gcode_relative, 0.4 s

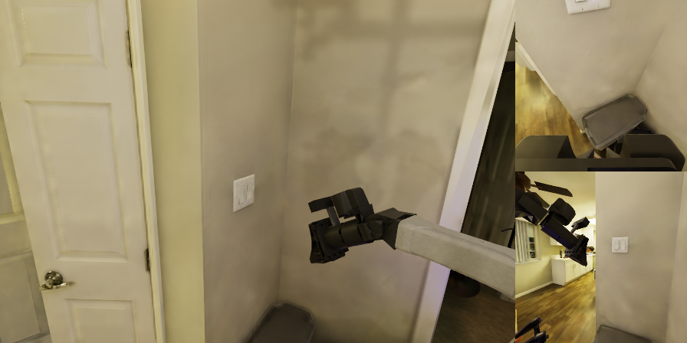R 362 -6 237, 81 -1 -58, -1 -100 0, 16. Camera -40 478 634, 79 -56 -25, -57 -82 3

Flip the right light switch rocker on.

G91 G1 X49.7 Y-1.3 Z8.0 A1.1 B-9.1 C2.4 S0.0
